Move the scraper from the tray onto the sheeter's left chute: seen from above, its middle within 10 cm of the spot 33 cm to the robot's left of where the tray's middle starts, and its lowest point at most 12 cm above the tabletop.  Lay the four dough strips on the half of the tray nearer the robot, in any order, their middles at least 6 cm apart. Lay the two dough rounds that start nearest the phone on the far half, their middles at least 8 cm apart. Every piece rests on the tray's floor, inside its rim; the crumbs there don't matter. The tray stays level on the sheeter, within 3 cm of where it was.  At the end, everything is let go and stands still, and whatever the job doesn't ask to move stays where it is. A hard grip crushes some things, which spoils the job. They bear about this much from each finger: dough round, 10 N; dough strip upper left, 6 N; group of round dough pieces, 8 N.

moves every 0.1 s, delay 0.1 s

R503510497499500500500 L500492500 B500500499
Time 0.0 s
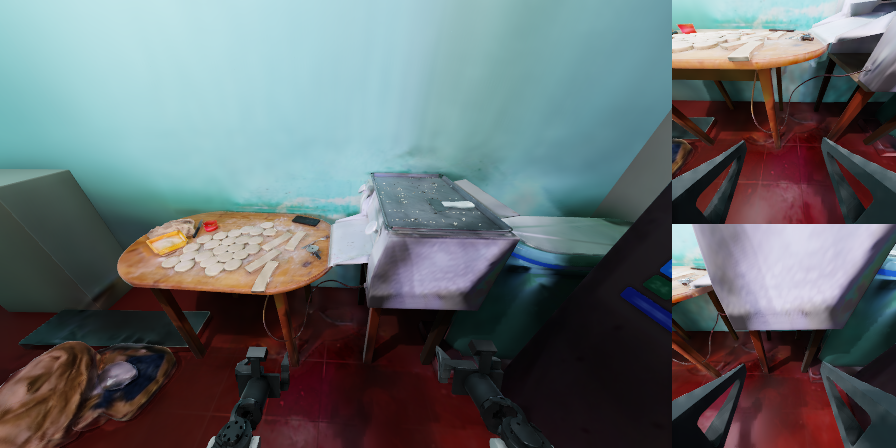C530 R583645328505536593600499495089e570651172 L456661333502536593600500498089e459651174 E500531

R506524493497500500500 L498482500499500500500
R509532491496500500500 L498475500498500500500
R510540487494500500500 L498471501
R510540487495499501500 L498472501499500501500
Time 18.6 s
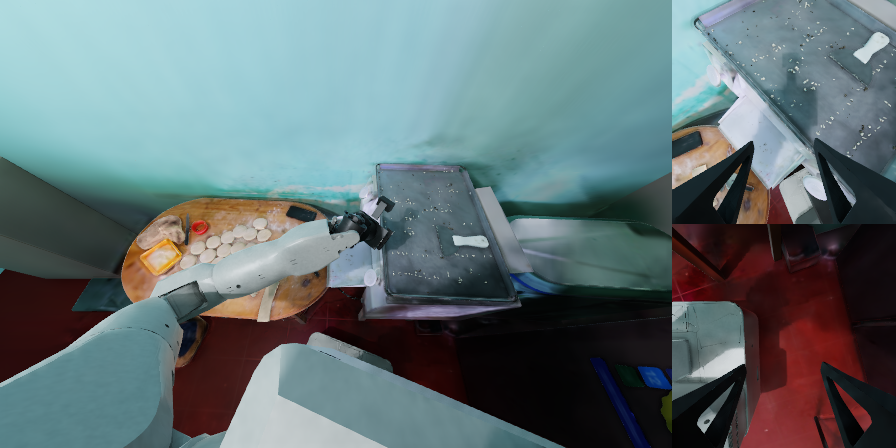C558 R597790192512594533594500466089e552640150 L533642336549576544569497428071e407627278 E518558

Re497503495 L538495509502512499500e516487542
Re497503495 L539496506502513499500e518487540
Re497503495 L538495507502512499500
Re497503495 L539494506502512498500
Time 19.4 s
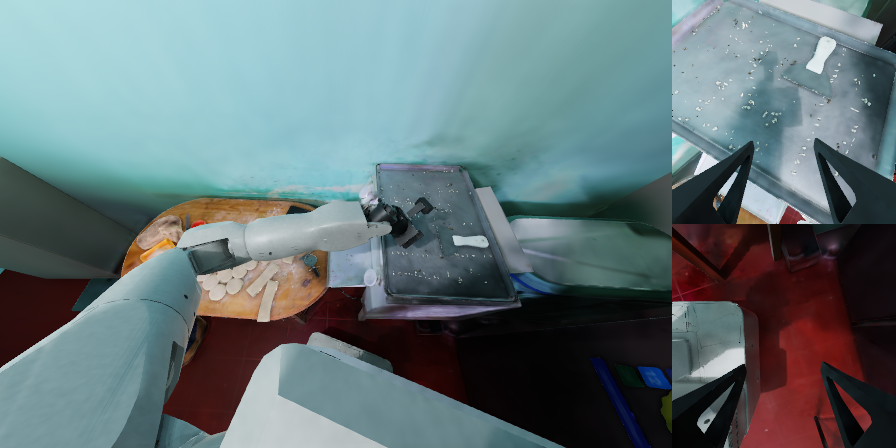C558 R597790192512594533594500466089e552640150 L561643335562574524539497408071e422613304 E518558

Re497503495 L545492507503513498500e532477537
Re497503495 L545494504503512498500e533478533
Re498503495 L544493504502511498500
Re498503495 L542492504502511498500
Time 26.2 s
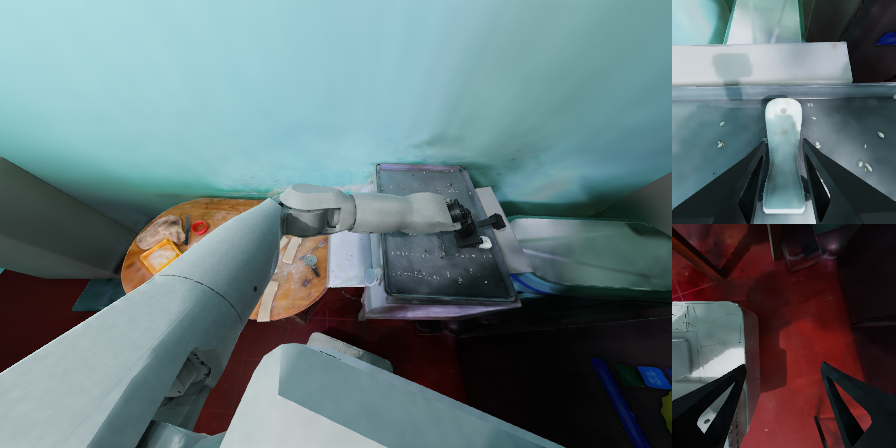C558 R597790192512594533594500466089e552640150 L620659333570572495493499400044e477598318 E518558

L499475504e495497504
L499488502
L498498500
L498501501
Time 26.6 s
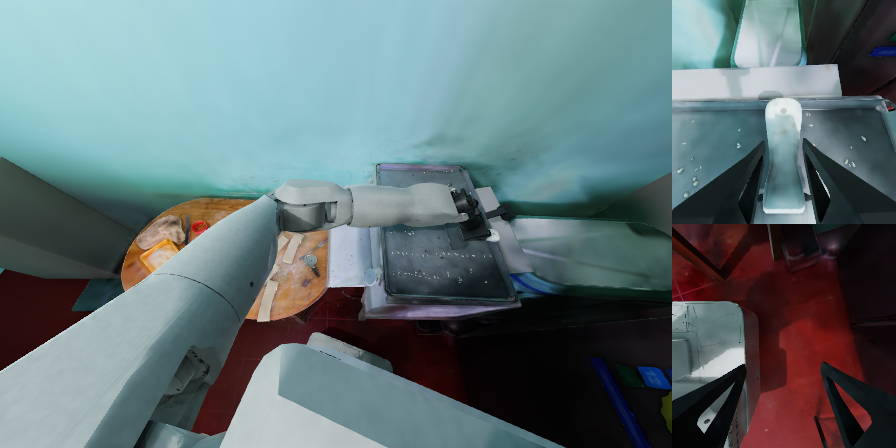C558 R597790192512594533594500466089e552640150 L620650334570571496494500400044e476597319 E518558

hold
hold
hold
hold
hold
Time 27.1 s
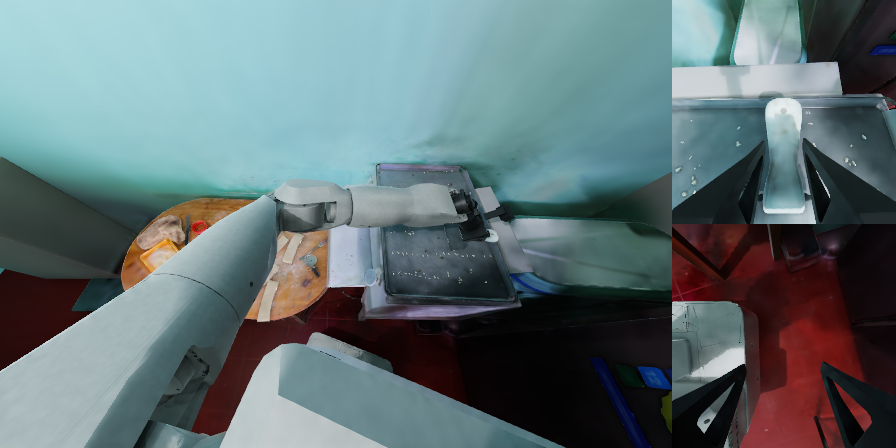C558 R597790192512594533594500466089e552640150 L620651334570571496494500400044e475597320 E518558

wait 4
L489500502500498500490
L478501503500496500490
L468503506500495499490
L462506509499493500490
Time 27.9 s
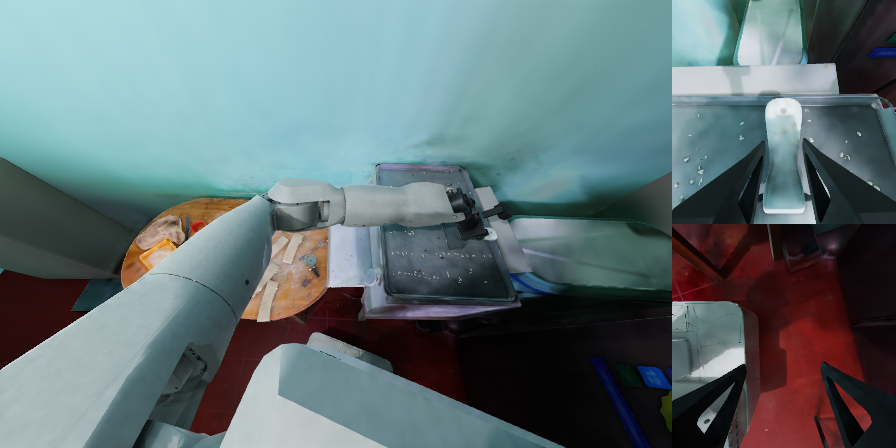C558 R597790192512594533594500466089e552640150 L616648335571570498497500400044e470597320 E518558

L459508507498492500490
L461506506499492499490
L463505504499492499490
L463505504498492500490
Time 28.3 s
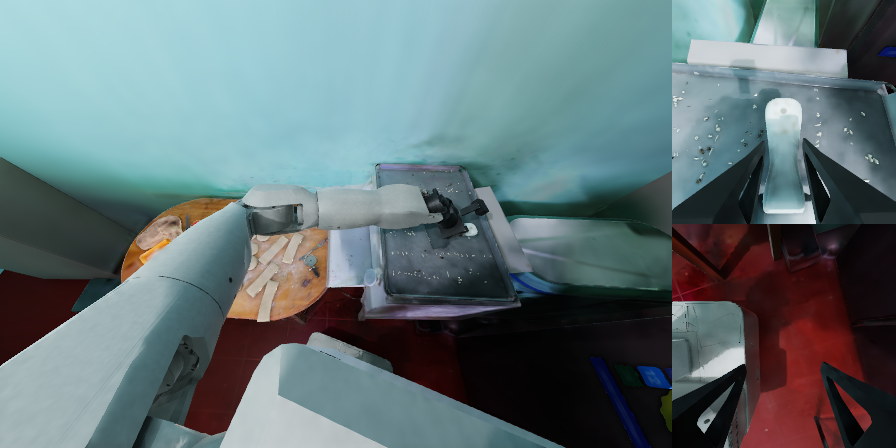C558 R597790192512594533594500466089e552640150 L601649339572569505508499400044e455601319 E518558

L462505504498491499490
L462506505499490499490
L462506505499490499490
L462507504498490499490e465505490
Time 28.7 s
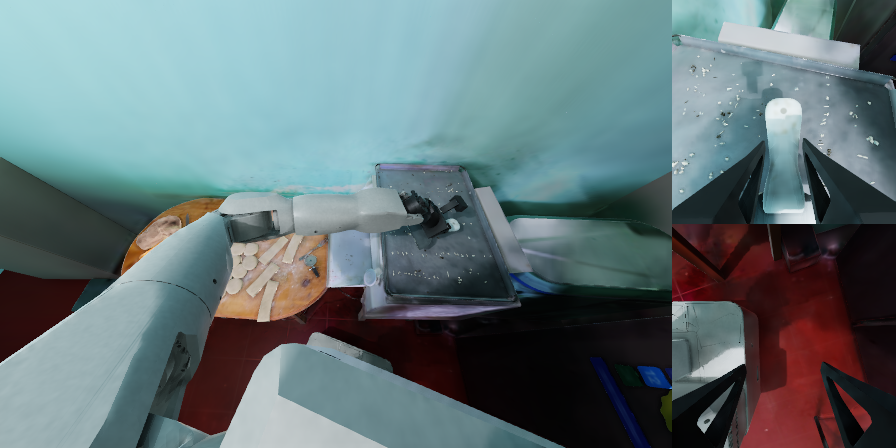C558 R597790192512594533594500466089e552640150 L585648342572568515523497403044e439605316 E518558

L463505503498490499490e466504490
L463503505499489499490
L464501507499488498490
L464505503498489498490
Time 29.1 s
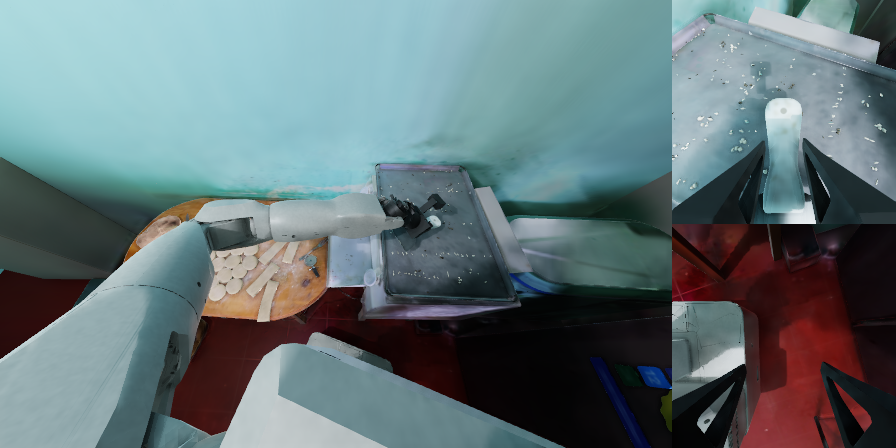C558 R597790192512594533594500466089e552640150 L573648344570568524536495407044e428607312 E518558

L463506502498489498490
L463507503498489498490
L463505505498488498490
L463505505498488499490
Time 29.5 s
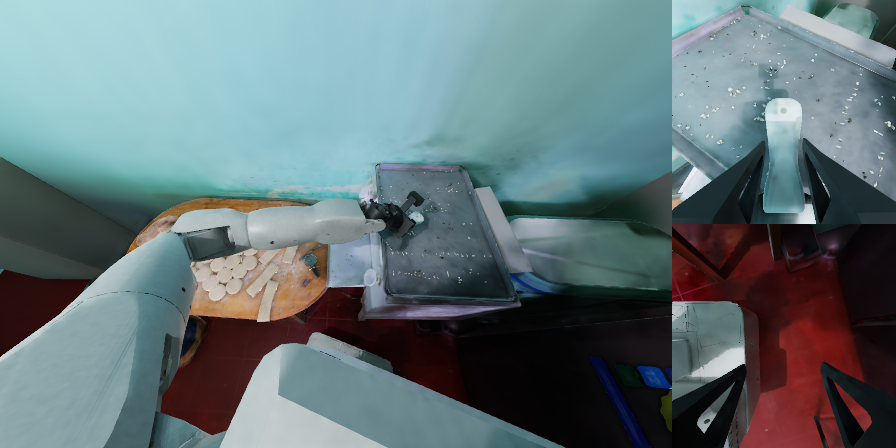C558 R597790192512594533594500466089e552640150 L559649346567566533551491414044e416609306 E518558

L464504505499488498490
L464505506499488498490
L463506506498488499490
L463507506498488499490
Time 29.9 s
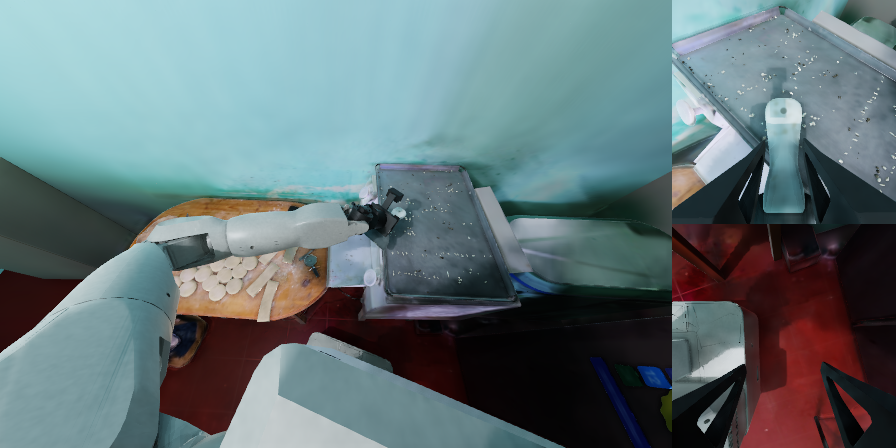C558 R597790192512594533594500466089e552640150 L543649351561566545567488426044e405609299 E518558

L465505507499489498490e478504479
L464505508499489498490e479504479
L464509506498488499490
L464512504497489499490
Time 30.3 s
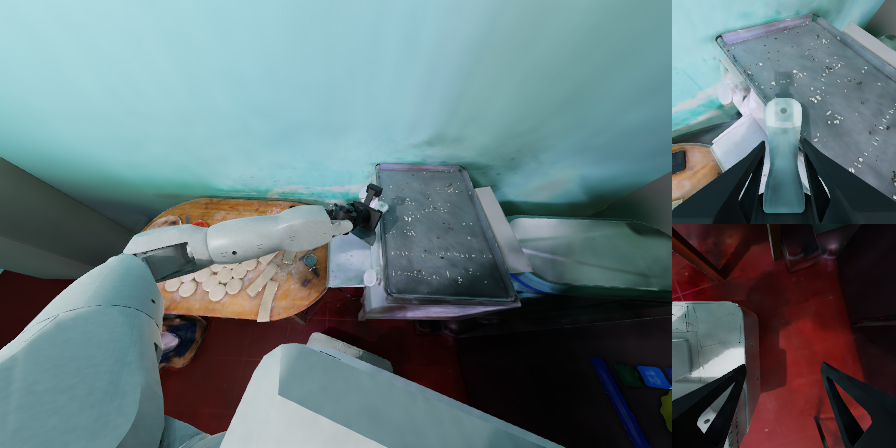C558 R597790192512594533594500466089e552640150 L529650355554565553578485439044e396608293 E518558

L466509508499490499490
L465509511500489499490
L467518509499489499490
L471523507499490499490e490506483
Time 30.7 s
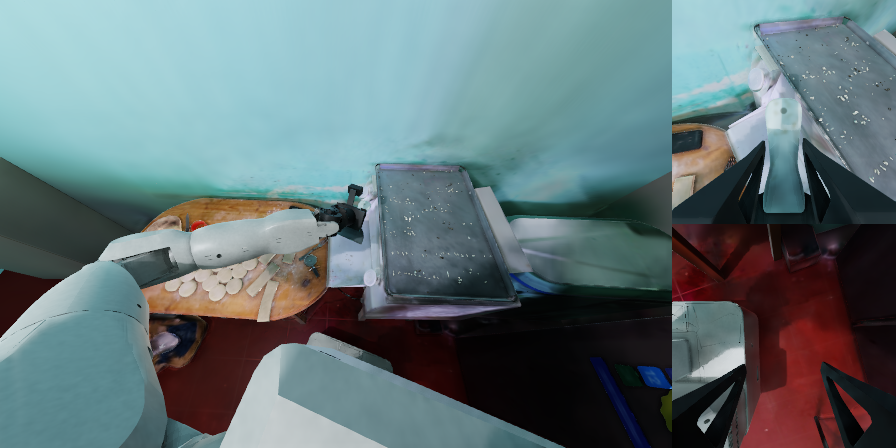C558 R597790192512594533594500466089e552640150 L518651359548564559585483450044e390607289 E518558

L477532504498491499490e496512482
L481538503498491499490
L490541500498492499490
L495539500499493499490
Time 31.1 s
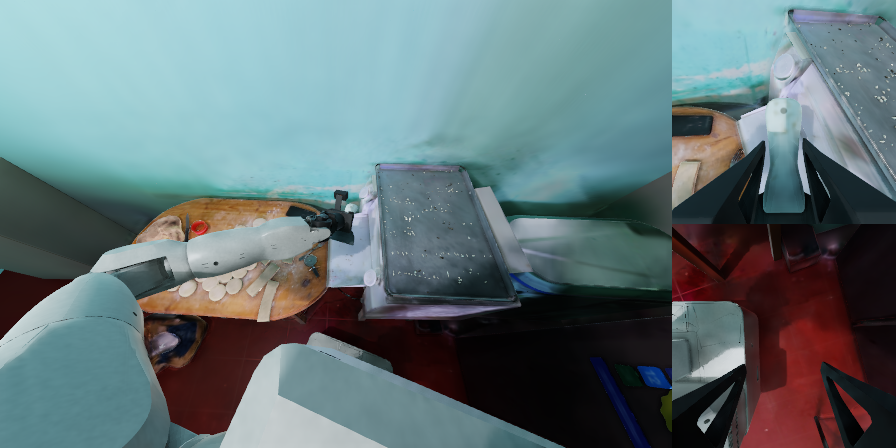C558 R597790192512594533594500466089e552640150 L508663362541565564590481462044e388610283 E518558

L501538499499494499490
L503538499499494499490
L505539498500495499490e518526486
L506539498500497499490e518525485
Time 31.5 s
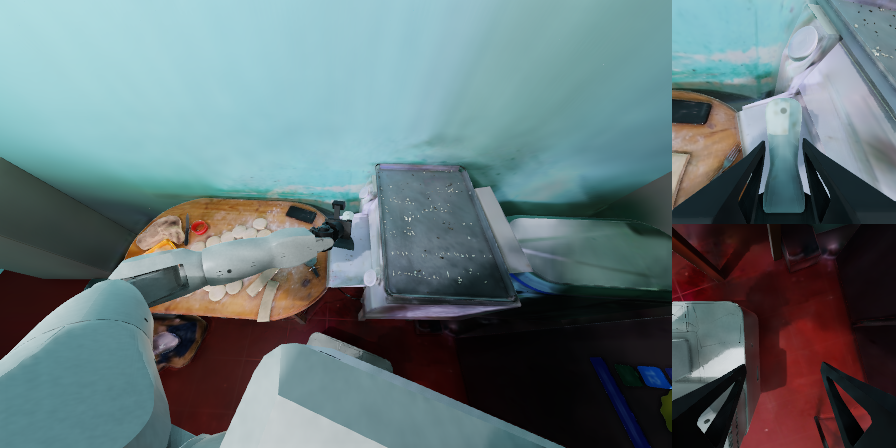C558 R597790192512594533594500466089e552640150 L507676363536565567593480470044e392616280 E518558

L507542495
L507542494
L506538498
L507536500
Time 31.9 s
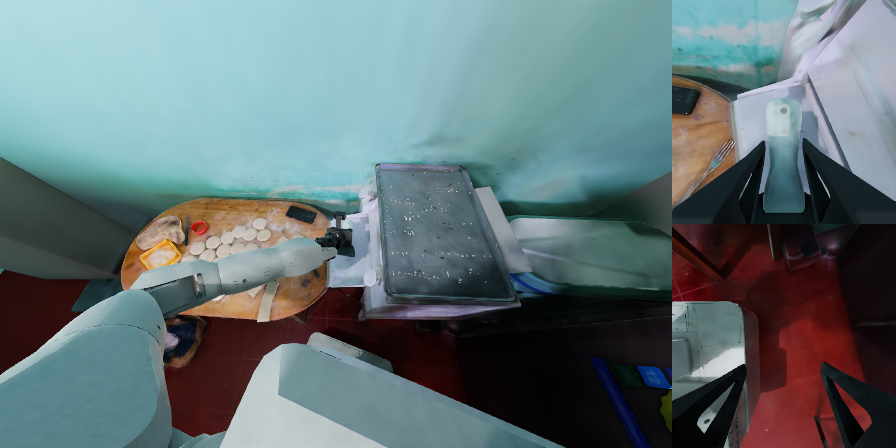C558 R597790192512594533594500466089e552640150 L509693362535566567594479472044e399623276 E518558

L509535499
L511534498e522519491
L510522497e516515492
L510519497
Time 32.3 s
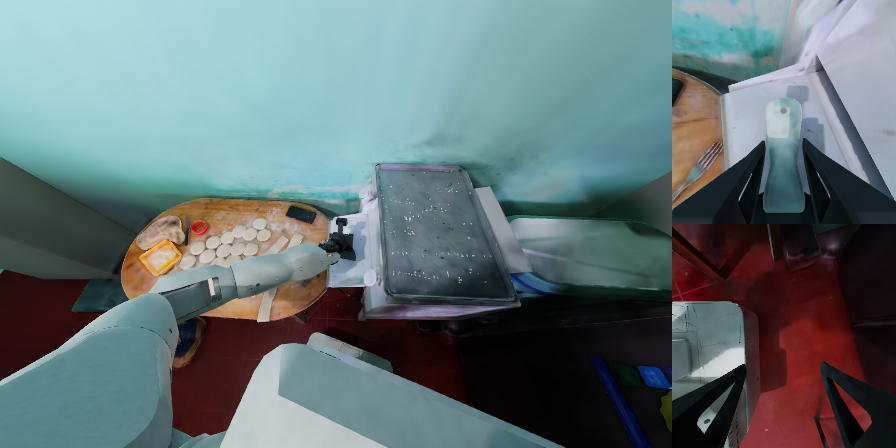C558 R597790192512594533594500466089e552640150 L511704363535565568594479472044e405628274 E518558

L509521496
L506517500
L508513499
L510510500
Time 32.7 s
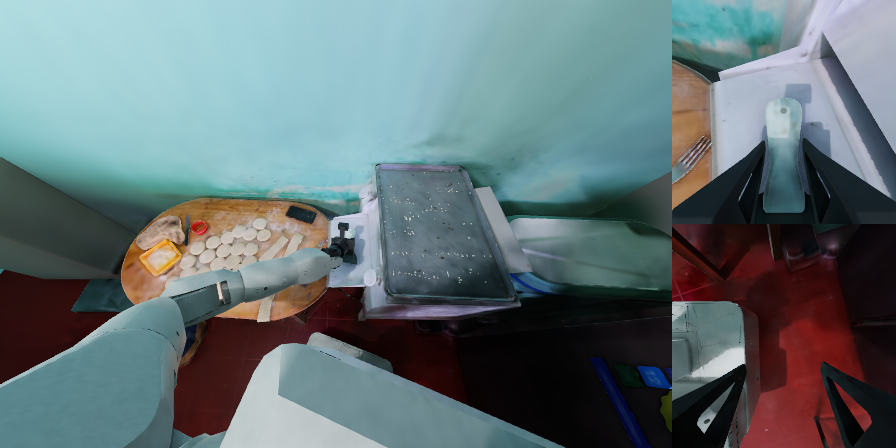C558 R597790192512594533594500466089e552640150 L513711361535566567594479472044e409631273 E518558

L508510500
L507509500
L506509499
L506507499
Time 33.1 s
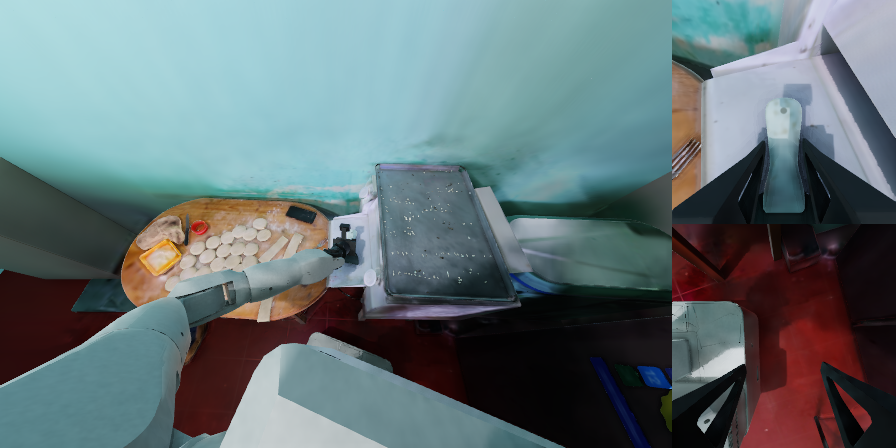C558 R597790192512594533594500466089e552640150 L514713362534566567594479472044e412632273 E518558

L506506499
L506507499
L506507499
L505505498
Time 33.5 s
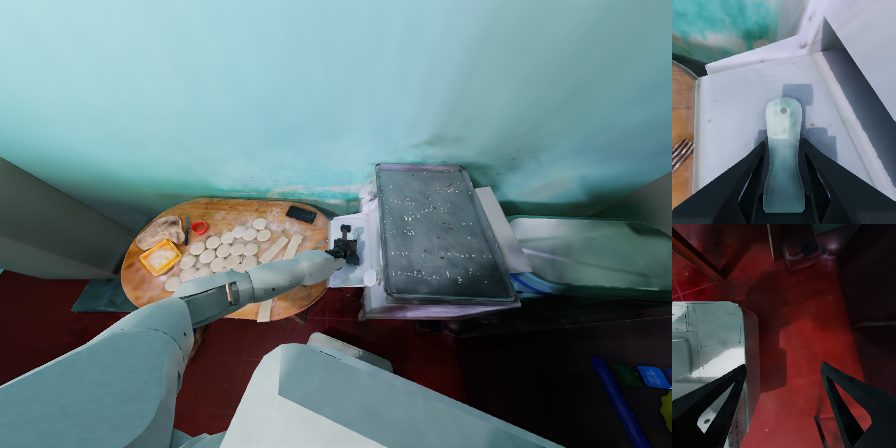C558 R597790192512594533594500466089e552640150 L515716362535566567594479472044e414633273 E518558

L504502499
L503501499
L503502499
L503501499
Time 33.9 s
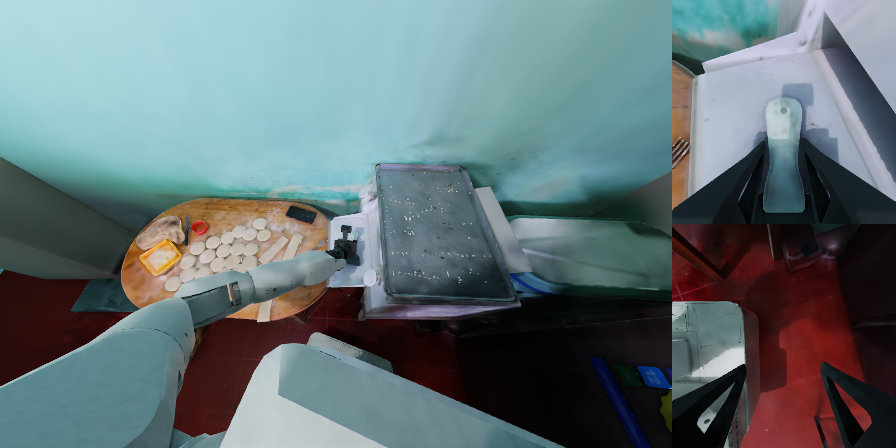C558 R597790192512594533594500466089e552640150 L516716362535565567594479472044e414633273 E518558

L502501499
hold
hold
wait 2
L500501500500500500532
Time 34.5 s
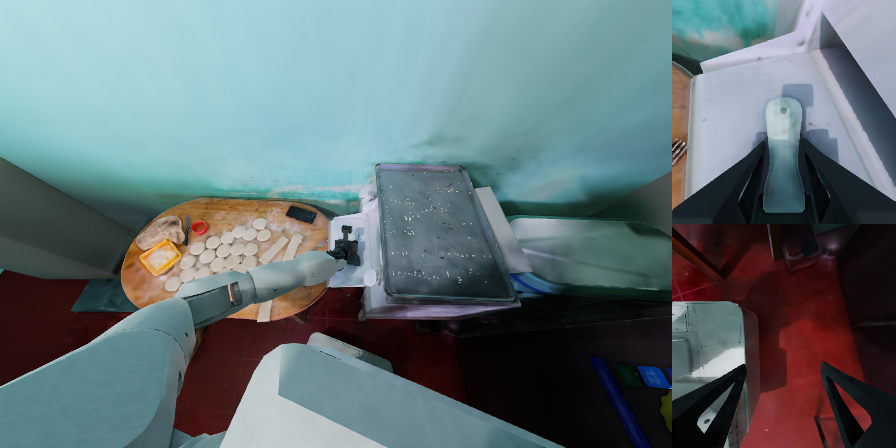C558 R597790192512594533594500466089e552640150 L516716362535565567594479472044e415633273 E518558

L500501500500500500532
L497490499500500500522
L494479499
L485472495499500501500
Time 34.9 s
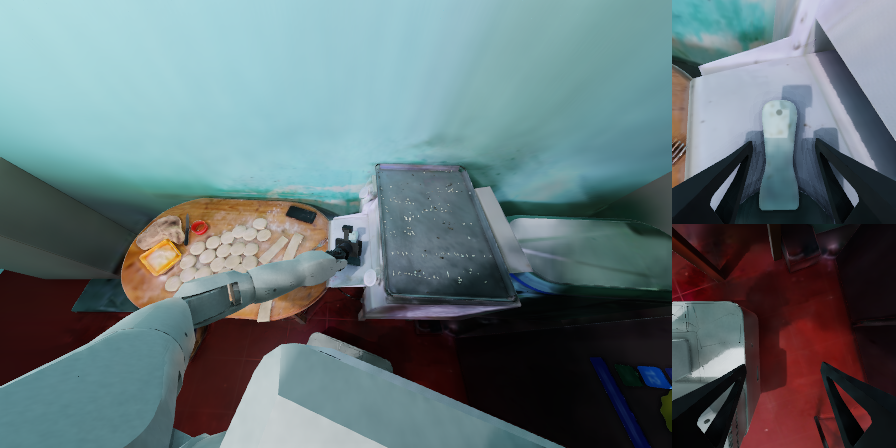C558 R597790192512594533594500466089e552640150 L518711361537564567593477471074e412632273 E518558

L474473494
L468484486497499503500
L465495479496499504500
L466501476496499503500e471491482
